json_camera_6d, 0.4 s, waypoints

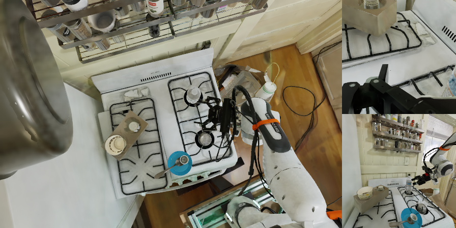R 111 -8 1054, -89 -11 44, 16 -98 8, 87. Camera 1232, 0 -11 -99
{"arm": {"position": [0.111, -0.008, 1.054], "rotation": [-0.427, -0.137, -0.894, 0.157, -0.985, 0.076], "gripper": 0.087}}

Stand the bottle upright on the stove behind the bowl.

{"arm": {"position": [0.177, -0.040, 1.059], "rotation": [-0.447, -0.159, -0.880, 0.217, -0.974, 0.066], "gripper": 0.087}}
